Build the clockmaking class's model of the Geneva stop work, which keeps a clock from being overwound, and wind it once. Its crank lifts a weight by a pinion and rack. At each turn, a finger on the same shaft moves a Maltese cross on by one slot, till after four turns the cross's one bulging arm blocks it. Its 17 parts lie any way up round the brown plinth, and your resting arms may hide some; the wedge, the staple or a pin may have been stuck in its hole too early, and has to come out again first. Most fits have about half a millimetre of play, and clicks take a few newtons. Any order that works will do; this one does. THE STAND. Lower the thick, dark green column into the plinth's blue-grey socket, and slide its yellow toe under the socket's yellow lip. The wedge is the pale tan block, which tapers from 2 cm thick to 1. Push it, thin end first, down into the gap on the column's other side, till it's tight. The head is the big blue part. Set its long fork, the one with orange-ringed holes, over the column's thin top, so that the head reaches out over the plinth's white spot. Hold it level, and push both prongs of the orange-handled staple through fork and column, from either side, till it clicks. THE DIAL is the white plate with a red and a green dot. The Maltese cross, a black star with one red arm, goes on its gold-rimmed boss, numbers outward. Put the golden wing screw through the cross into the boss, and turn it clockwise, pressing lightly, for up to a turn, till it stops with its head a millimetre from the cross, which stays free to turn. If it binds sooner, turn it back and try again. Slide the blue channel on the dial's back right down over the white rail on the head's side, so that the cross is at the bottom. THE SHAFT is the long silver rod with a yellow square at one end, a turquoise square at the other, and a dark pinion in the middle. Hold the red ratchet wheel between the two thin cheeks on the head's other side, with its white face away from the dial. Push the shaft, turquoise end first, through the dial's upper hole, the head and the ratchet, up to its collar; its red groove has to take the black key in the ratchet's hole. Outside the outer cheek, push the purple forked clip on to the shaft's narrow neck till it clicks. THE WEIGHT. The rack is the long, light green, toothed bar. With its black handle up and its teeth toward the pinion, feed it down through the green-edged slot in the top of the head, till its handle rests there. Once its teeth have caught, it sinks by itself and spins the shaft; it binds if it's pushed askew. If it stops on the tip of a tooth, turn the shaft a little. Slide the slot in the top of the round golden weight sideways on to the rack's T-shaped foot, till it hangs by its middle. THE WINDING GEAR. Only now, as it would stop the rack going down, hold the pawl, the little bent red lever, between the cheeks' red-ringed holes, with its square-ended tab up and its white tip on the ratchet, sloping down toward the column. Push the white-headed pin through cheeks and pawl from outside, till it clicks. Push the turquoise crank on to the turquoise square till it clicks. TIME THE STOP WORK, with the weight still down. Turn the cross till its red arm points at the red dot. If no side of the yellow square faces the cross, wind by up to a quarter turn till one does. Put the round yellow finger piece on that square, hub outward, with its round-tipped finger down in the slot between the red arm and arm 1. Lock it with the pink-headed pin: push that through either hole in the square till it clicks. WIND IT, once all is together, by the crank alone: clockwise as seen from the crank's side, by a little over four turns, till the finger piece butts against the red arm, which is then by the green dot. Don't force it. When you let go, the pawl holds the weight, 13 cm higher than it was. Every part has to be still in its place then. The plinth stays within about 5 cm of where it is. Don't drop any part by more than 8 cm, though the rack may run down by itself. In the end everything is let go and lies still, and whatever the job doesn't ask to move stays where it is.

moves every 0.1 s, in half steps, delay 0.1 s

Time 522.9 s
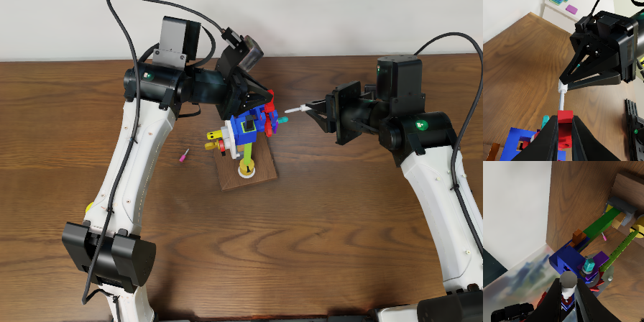C568 R534664343435559548516572432011 L515652341590541515531464412010

L502506496
L502506496
L503498495503504500491
L505496491
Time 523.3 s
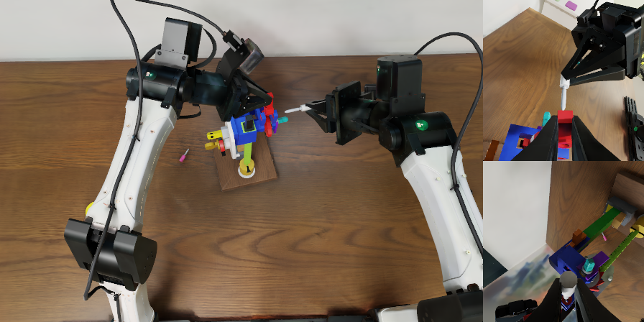C568 R534664343435559548516572432011 L515655341590542513530463412010

L505498493
L505500493
L505502493
L505502493
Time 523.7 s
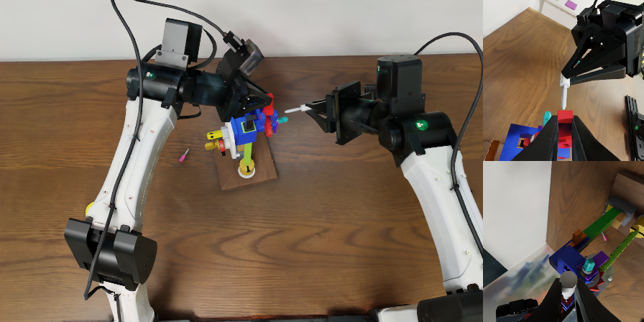C568 R534664343435559548516572432011 L515655341590542513530464412010

L505502493
L502504493
L505506493
L505506493
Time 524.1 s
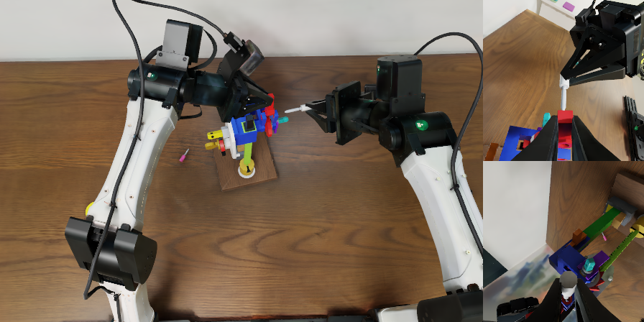C568 R534664343435559548516572432011 L515656341590541512528463412010

L509496495
L511492494
L506494498503500500491
L503494497502500499491
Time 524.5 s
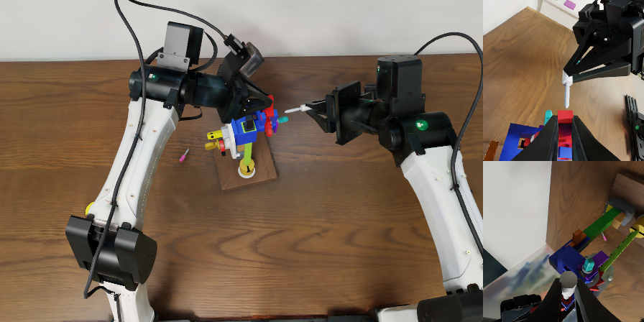C568 R534664343435559548516572432011 L515657342590542512529463412010

L502494496502500496491
L502496493
L502494490500500497491
L498490488502500496491
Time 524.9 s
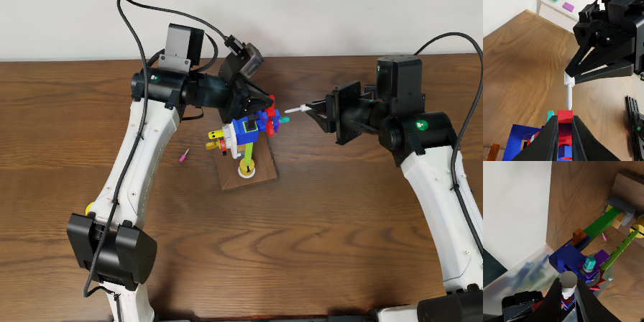C568 R534664343435559548516572432011 L516658342591540511527463411010

L498488488
L498488488502498496491
L497486487502498496491
L497484487499498496491
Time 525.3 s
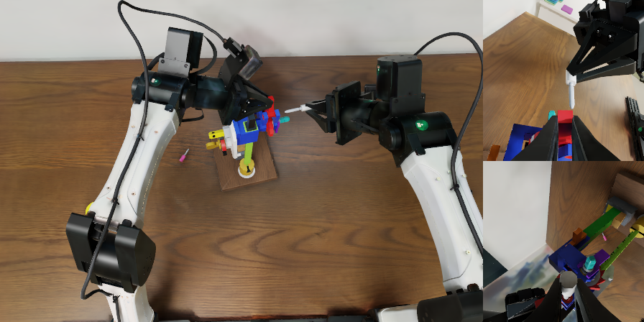C568 R534664343435559548516572432011 L515659343592537512526464410010

L497484487
L497486487499500496491
L497486487501500494491
L497488487
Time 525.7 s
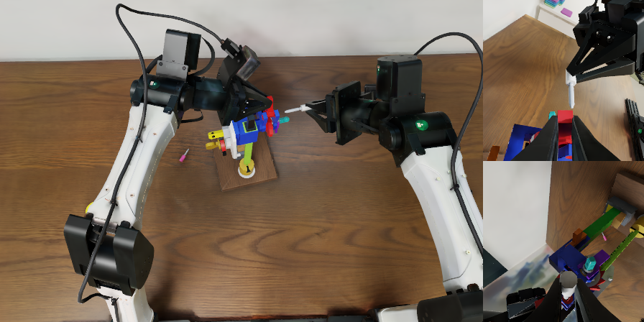C568 R534664343435559548516572432011 L515659343593536512526463411010

L497490487498500494491
L498490488
L498492488
L498494488497500497491
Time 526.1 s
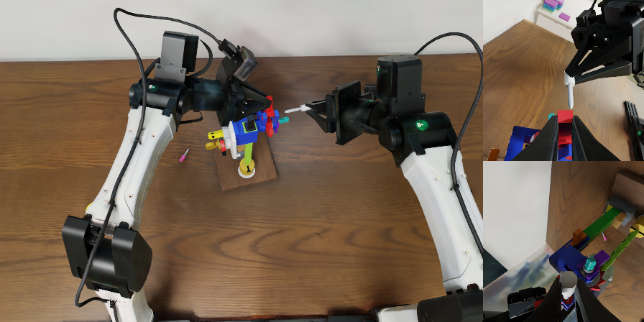C568 R534664343435559548516572432011 L515659342594533512524463410010

L498494488
L498494488
L498494488
L498494488
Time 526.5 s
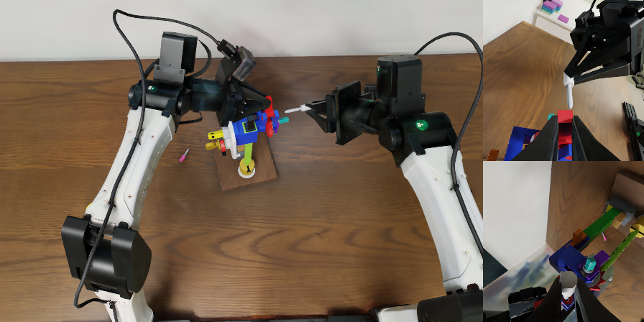C568 R534664343435559548516572432011 L515659342594532512524463410010

L500494490
L501494492
L502494493
L502494493
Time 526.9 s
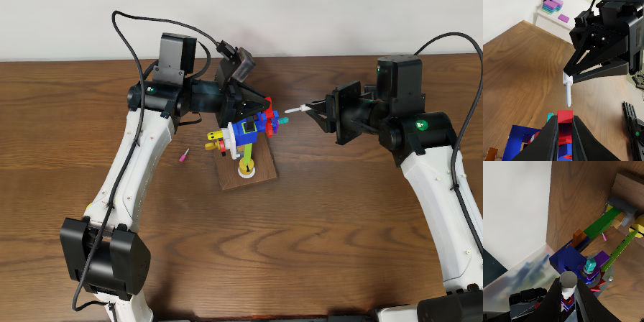C568 R534664343435559548516572432011 L514659342594532512524462411010

L502494496
L502494496
L502496496
L500496497
L500496497
L502496499
L500496500
L500496500
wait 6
L502496499
L500496497
L502496496
L504498492
L503498495
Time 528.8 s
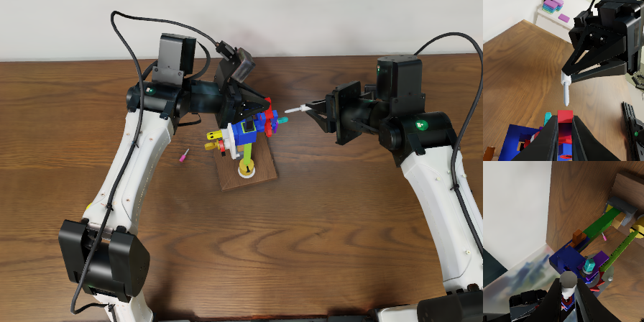C568 R534664343435559548516572432011 L514659341594532512525462411010

L503500495
L504500499
L504500499
L504500499
L504500499
L504500499
L504500499
